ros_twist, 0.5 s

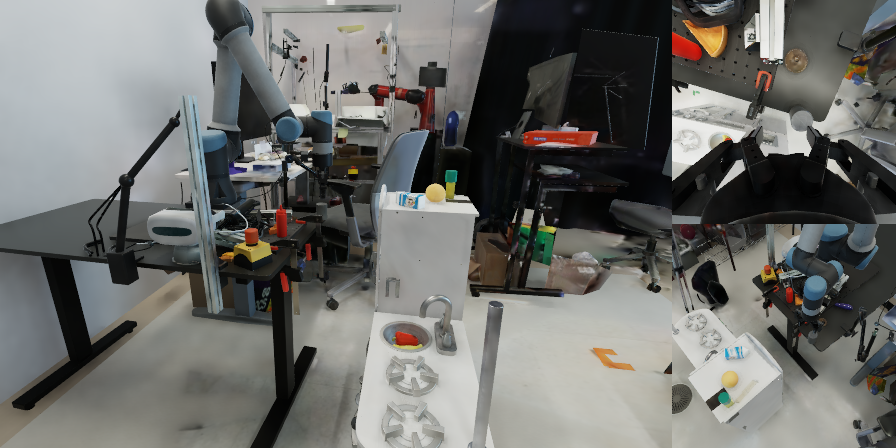R 337 199 661, 0 0 -100, -24 97 0, 66. Camera 642 -1108 974, -18 93 -31, 98 19 0

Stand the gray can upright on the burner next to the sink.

twist: {linear: {x: -0.001, y: 0.005, z: -0.010}, angular: {x: 0.00, y: 0.00, z: 0.00}}
gripper: {position: 0.066}
